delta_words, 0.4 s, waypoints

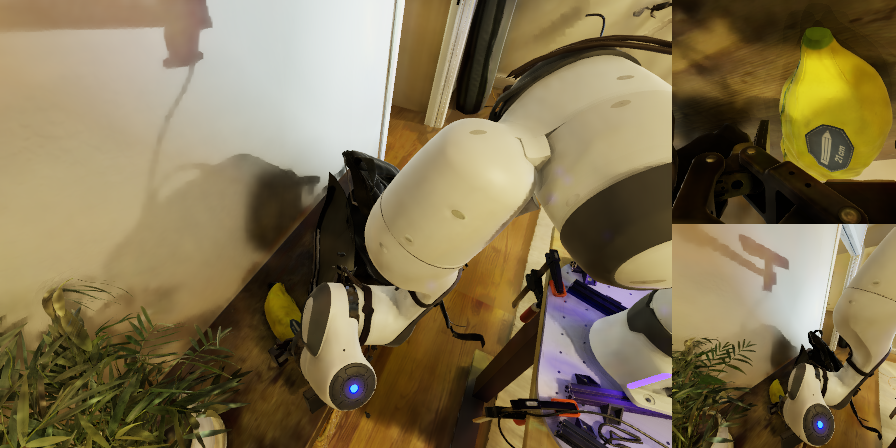R -94 747 309, -35 76 55, -84 1 -55, 87. Camera 782, 0 76 66, 100 0 0

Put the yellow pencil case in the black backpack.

R left 5 down 5 away 2 tipnear 1 open 1
